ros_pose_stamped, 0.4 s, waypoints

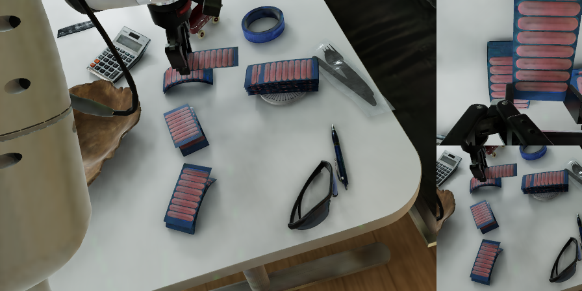R 624 141 86, -2 9 -100, -99 -16 0, 56. Camera -17 -219 717, 54 31 -78, 18 -95 -25
pose: {position: {x: 0.6236, y: 0.1413, z: 0.0857}, orientation: {x: -0.761, y: 0.647, z: 0.036, w: 0.029}}
gripper: {position: 0.0564}

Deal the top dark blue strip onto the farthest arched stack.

pose: {position: {x: 0.6436, y: 0.1960, z: 0.0707}, orientation: {x: -0.775, y: 0.628, z: 0.053, w: 0.040}}
gripper: {position: 0.0451}
